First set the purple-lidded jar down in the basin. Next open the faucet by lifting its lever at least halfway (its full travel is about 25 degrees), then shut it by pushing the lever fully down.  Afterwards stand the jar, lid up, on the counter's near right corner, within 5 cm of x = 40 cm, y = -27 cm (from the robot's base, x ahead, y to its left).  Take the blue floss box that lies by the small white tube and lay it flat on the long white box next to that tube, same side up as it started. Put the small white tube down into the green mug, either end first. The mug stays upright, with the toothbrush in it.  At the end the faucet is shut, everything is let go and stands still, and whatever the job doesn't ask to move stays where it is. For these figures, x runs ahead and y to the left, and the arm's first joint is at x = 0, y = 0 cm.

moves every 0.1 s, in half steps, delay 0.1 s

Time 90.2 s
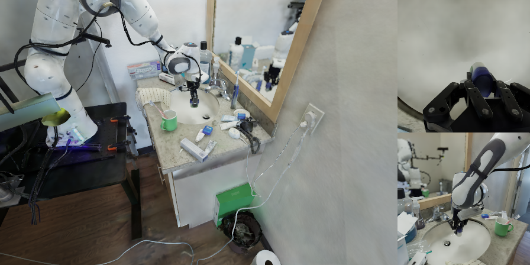C544 R494666486504600501484500599035e410526447

R476378413494556501490
R480374396496558501490
R478396390496554501490
R477420392496548501490
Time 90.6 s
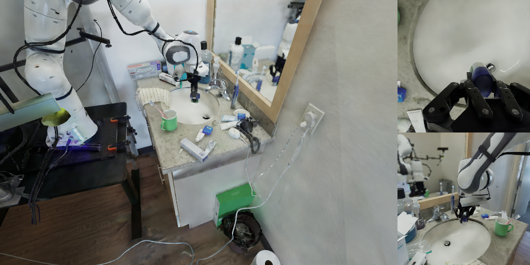C544 R496653477505600499505501600035e403519443

R474442399497544503490
R472462431497532503490
R476472430499532502490
R478478423499534502490
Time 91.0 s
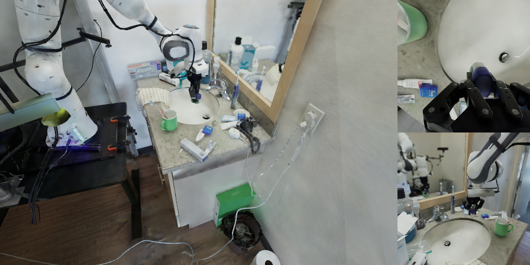C544 R497643461505600497527502596035e398513437

R483478407499538502490
R482480428499532502490
R479480427498532500490
R476480423498534500490
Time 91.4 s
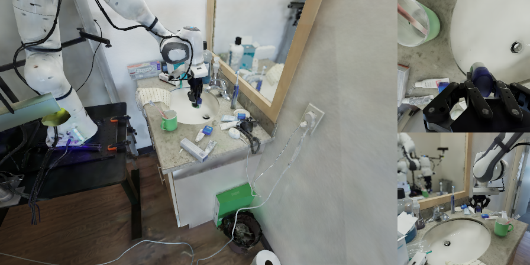C544 R498642450505600495540502592035e398512434

R476480413498538500490
R476482432498530500490
R471482429500530500490
R467482426500534498490
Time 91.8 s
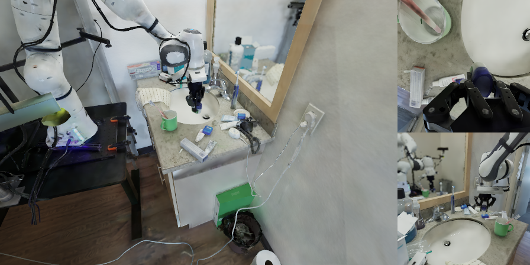C544 R498642438504600494553503585035e397511432

R466482414500538498490
R469482434500530498490
R464482431500530498490
R459482428500532498490
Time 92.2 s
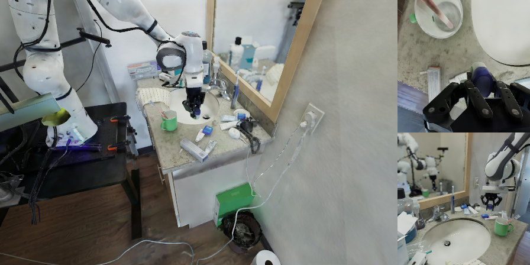C544 R497641427503600493564503577035e396510429

R454484417497536497490
R459484436497528497490
R453484436497530497490
R448484433497532497490
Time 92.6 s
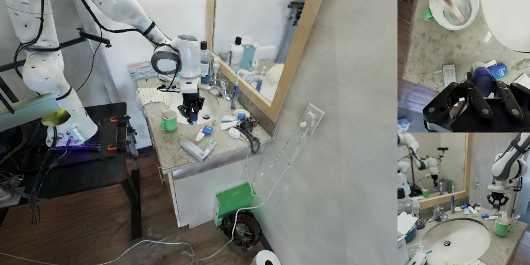C544 R493641415503600492575503567035e394509426

R441484422497536497490
R449484439497528497490
R443484440497528497490
R437484440497530497490
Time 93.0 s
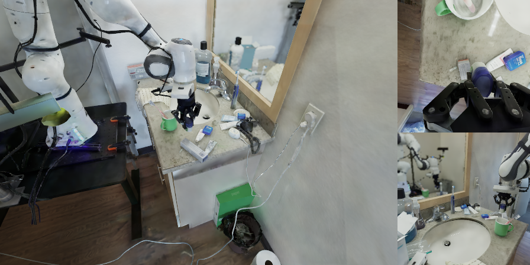C544 R489641405503600491583503555035e392507423

R431486431497536497490
R441486447499528496490
R440498449499528496490
R437510448499532496490
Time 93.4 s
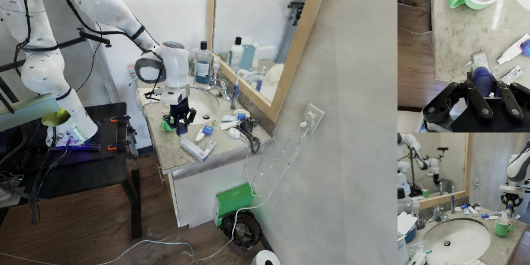C544 R482641395502599490590502543035e388506420

R433520441499536496490
R441540447497536497490
R453550460497534497490
R464556474498532499490
